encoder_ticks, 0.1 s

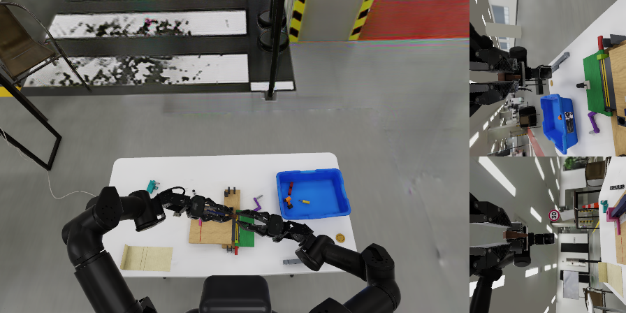R joints -57 -55 102 -93 114 50 -31, 386 -23 268, 18 97 18, -98 18 1, 27. L joints 56 149 12 -102 -96 48 32, 393 19 273, -11 -90 -42, 99 -14 5, 13. Camera 55 -30 1339, 49 2 -87, 1 -100 -2
1398,1417,3209,988,3351,2612,1701,27,2680,3744,2188,893,958,2594,2409,13

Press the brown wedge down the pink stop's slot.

1394,1424,3208,985,3355,2607,1711,26,2680,3744,2188,893,958,2594,2409,0
